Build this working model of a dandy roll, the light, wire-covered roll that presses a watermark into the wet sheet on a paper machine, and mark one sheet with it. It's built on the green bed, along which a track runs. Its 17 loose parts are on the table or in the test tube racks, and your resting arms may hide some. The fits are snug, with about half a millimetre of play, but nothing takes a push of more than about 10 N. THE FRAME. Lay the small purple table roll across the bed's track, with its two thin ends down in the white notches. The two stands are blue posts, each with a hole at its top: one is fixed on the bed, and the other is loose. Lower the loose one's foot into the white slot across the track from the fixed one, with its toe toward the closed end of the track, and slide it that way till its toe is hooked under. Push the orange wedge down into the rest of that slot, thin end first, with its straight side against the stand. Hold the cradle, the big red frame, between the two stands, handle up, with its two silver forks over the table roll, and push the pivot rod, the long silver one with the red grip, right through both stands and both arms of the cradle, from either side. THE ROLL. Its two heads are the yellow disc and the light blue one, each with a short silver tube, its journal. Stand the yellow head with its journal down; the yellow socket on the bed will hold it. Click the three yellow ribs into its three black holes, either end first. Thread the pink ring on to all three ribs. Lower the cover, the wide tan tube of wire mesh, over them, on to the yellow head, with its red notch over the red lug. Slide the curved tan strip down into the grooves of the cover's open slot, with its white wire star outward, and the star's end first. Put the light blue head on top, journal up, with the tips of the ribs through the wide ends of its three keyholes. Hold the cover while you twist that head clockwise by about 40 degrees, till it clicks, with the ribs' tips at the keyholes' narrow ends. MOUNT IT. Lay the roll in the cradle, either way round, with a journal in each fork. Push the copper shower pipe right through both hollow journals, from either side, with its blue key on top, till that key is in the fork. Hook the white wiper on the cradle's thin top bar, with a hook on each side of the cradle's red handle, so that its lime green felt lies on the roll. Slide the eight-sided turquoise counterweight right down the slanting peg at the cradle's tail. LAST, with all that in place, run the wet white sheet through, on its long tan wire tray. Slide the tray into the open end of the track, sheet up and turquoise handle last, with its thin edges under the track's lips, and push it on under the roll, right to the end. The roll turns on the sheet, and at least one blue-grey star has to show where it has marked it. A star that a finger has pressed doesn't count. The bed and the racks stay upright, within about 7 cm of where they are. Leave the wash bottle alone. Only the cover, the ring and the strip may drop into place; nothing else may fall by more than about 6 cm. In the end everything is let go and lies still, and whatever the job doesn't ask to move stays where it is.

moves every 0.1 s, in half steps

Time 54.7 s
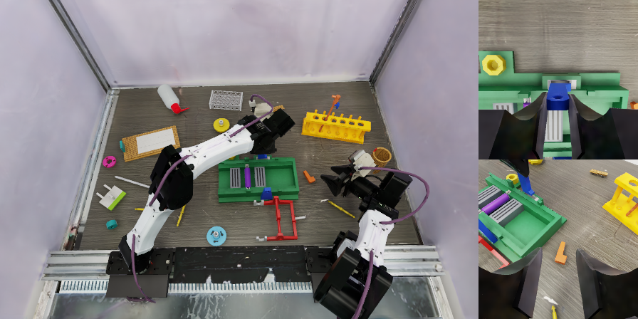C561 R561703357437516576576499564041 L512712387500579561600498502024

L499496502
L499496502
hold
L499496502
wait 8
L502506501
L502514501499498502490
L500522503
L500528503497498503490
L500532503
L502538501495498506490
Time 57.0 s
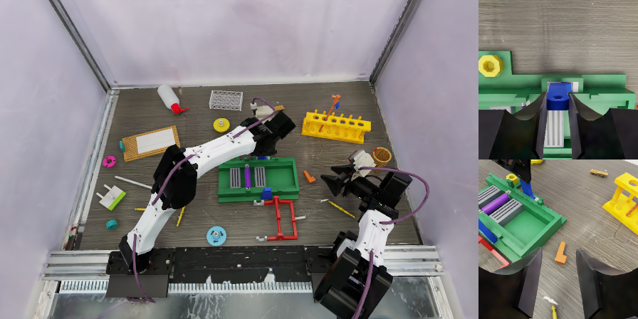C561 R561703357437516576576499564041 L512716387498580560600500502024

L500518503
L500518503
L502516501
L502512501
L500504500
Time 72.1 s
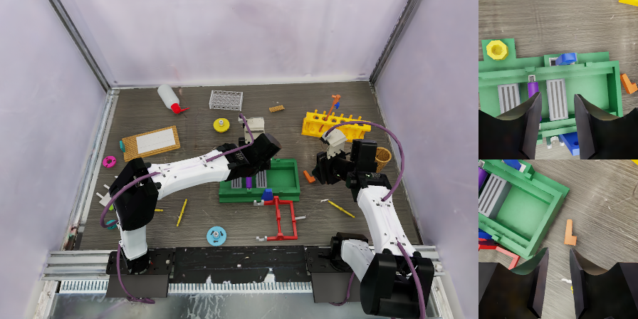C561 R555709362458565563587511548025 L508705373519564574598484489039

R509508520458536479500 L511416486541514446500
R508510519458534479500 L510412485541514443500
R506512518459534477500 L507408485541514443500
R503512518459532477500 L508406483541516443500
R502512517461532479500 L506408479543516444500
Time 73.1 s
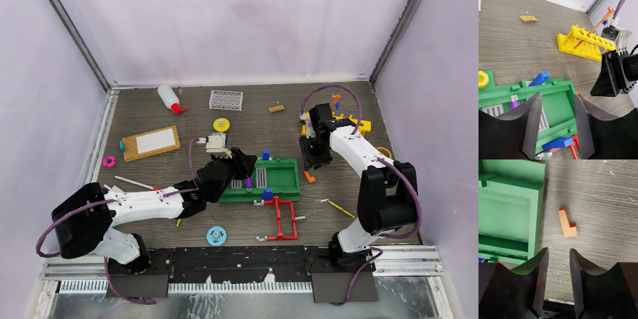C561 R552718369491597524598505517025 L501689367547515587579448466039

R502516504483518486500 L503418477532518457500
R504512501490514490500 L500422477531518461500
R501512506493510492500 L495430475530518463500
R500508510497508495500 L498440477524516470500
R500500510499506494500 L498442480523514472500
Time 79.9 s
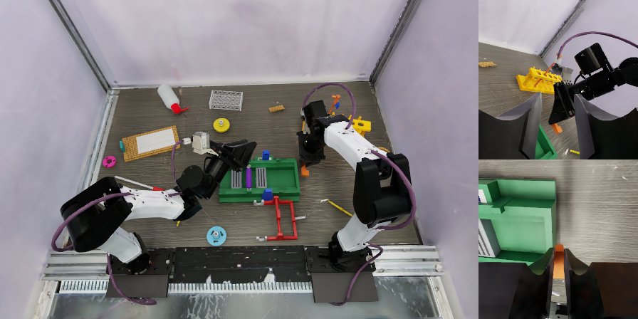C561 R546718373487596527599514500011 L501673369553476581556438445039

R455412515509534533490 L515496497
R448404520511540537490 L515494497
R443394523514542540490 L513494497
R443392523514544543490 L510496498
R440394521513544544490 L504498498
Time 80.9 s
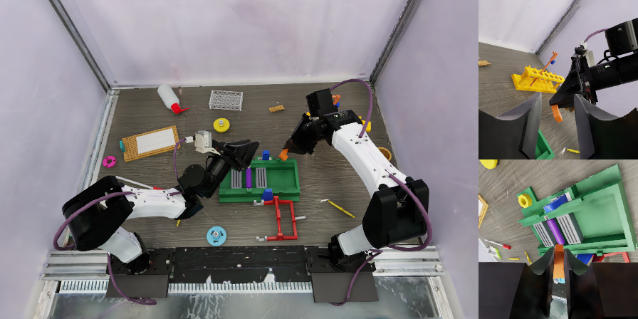C561 R530694375468584543575550457011 L503673369556476580554438443039

R435386535520544545490
R451404532519532536490
R457408534520532532490
R464414535520530529490
R464414532520528529490
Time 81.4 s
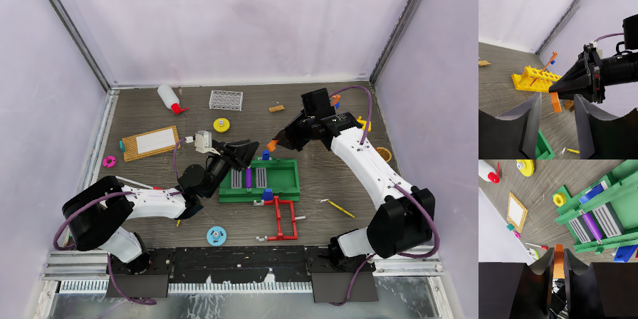C561 R521685377463577551556563446011 L503673369556476580554438443039

R472422529520522524490
R477424528522520520490
R480428528522520518490
R479430526520518516490
R480432525520516516490
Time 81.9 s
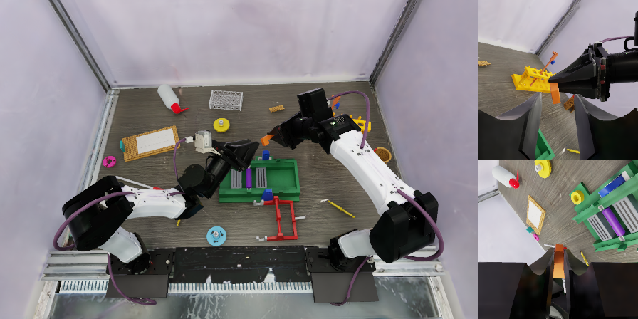C561 R518680379462573556544568441011 L503673369556476580554438443039

R483434525519516515490
R483432525520514516490
R483430525521514515490
R485432524523512513490
R488436521521508509490
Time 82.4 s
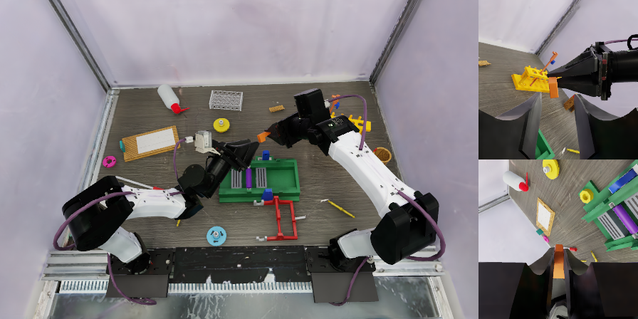C561 R516678380462571559537570439011 L503673369556476580554438443039

R492440519521506509490
R495444519519504508490
R493444518519504508490
R493446518519504505490
R495450516519502505490
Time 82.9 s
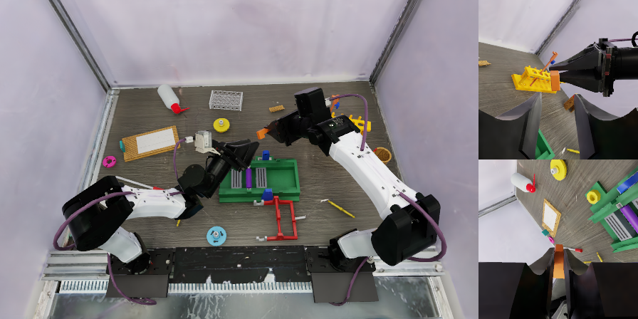C561 R515674381462568563534573441011 L503673369556476580554438443039

R496462512513502503490
R499484507506500502490
hold
R500508500
R498510499
R498510499
R498510499
R500510500
R498508499
R498508499
R500508500
R500508500
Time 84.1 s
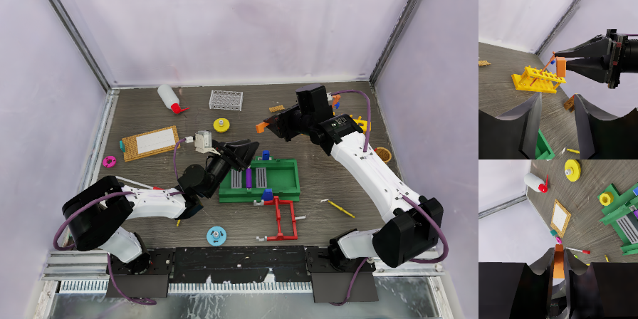C561 R515670382461564567533577445011 L503673369556476580554438443039

R501506498
R501504498
hold
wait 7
L508494509499492504500
L515488520498486509500
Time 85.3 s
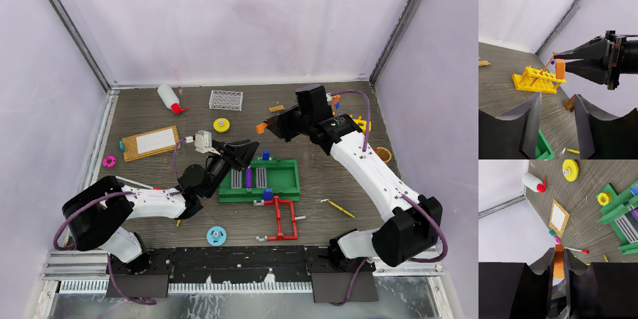C561 R515670382461565566533576445011 L503672370555476580555438444039

L520486529498486509500
L523490529500492510500
L521508525498496512500
L519524518497498513500
L517522517498498512500
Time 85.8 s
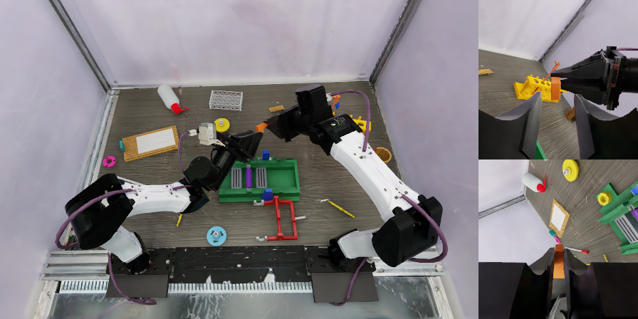C561 R515670382461565566533576445011 L505668374551477583558438447039

L516516515498500509500
L516510518499500507500
L516508521499500507500
L516508521499500507500
L515512517499500507500
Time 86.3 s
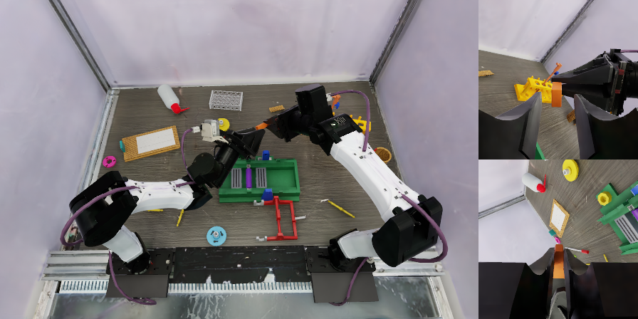C561 R515670382461565566533576445011 L507668376550477583558438448039

L512514510499502507500
L509514508499502507500
L508512506499502507500
L509512505499502507500
L509510505501502506500
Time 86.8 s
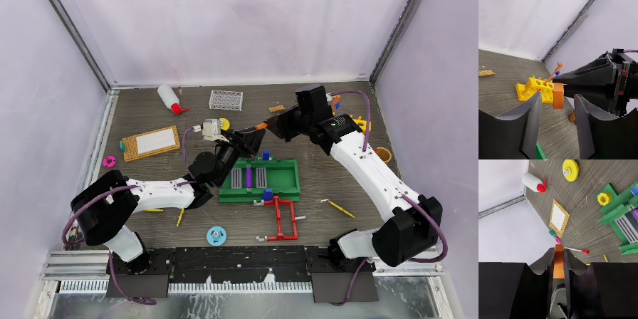C561 R515670382461565566533576445011 L507668377550478584559438448039

L507510503501502506500
L506508502
L503504500
hold
L500498500502500501462
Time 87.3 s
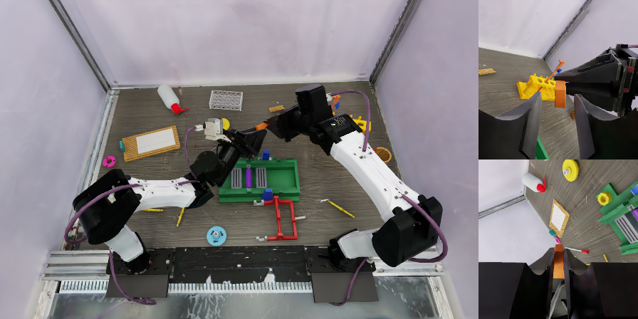C561 R515670382461565566533576445011 L508670377551479583560440448032

L500498500500500500462
L500498500500500500475
L496500502500498500489
L496500502500498500489
L496502502500498500489
L496502502
L497502503
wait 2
R500500500500500500518
R500500500500502500518
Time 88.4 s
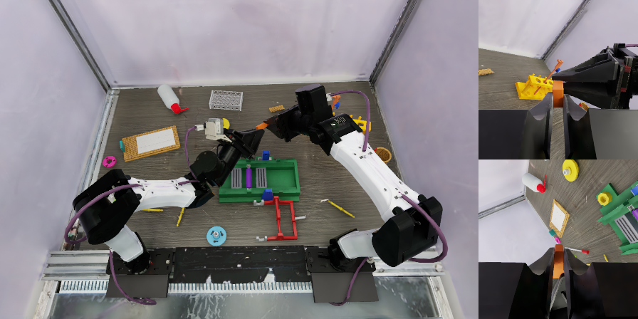C561 R515670382461565566533576444019 L508669377552479583560440447012

R500500500500500500517
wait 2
L501498496
L501496496
L500498497
L501498496
hold
L500498497
L498498499
R510486485507498498500
R518472471511496496500
R529458451515494494500
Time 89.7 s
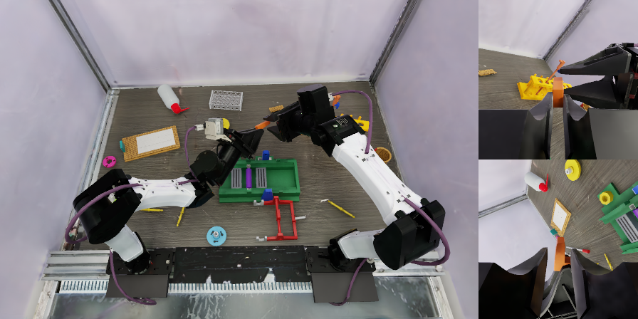C561 R516667380461562568533578447028 L508670378552479583560440447012

R536452439516490490500
R542478439520486478500 L499508502498510512490
R545506444522484466500 L497520503500518526490
R547532455524484458500 L496530505500528538490
R546542465525486453500 L497532500501534547490
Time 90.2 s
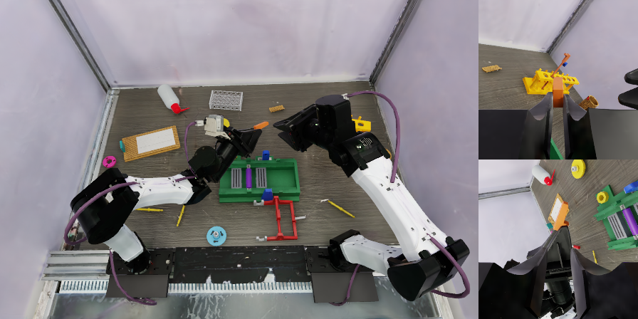C561 R522661369460555573544582463028 L507673380557485581563445445012

R543544476529486451500 L501532493501540550490
R542542483532486451500 L507534488502542551490
R539536487536484452500 L512530489502544551490
R536530491539484452500 L510528490502544551490
R532528492541484453500 L509526489502546551490
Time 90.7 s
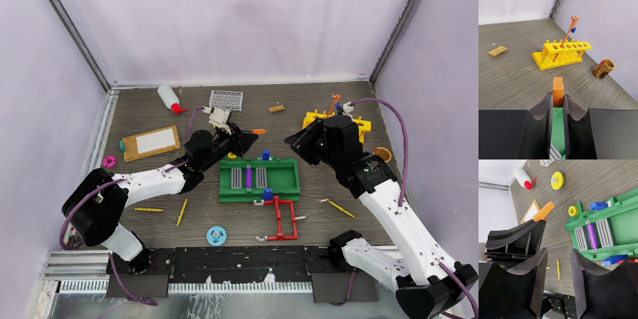C561 R530669363467551579566572481028 L506681381574505567564462433012

R531526494541484453500 L504526488502546551490
R529526496541484453500 L503532487502546551490
R531526497541484453500 L502540488501544552490
R530526498541484453500 L502550488498544553490
R530526498541484453500 L500562490497544554490
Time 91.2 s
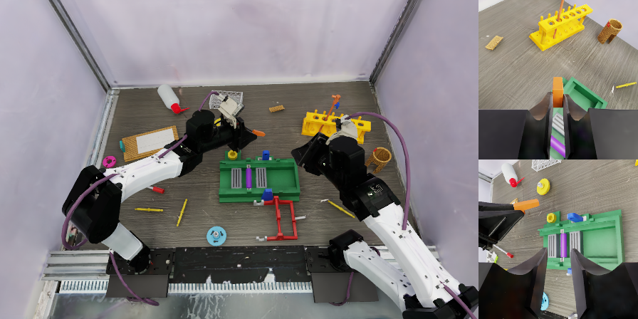C561 R536676359469542586583556502028 L506684382583525550555479419012

R528526497541484453500 L498570490496542556490
R527526499541484453500 L494570488496542556490
R525526497541484453500 L493566487494542555490
R527526499541484453500 L490562487496544553490
R527526499539484455500 L489564488494542555490
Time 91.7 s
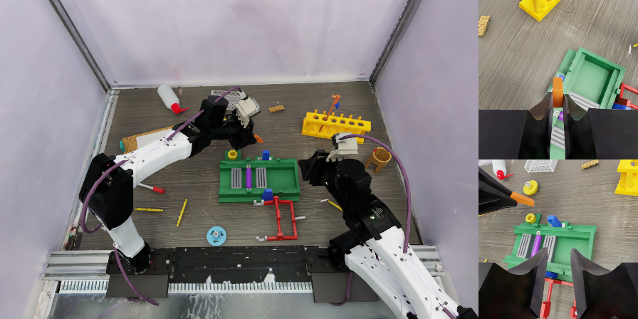C561 R541682355469529590592532522028 L507692384580549533541494409012

R527526499539484455500 L486566486493542553490
R525528497538482453500 L487566484493542553490
R524528496538480453500 L486566479491544552490
R513516500528484466500 L489566478491544552490
R500506503519488477500 L490568477492542555490
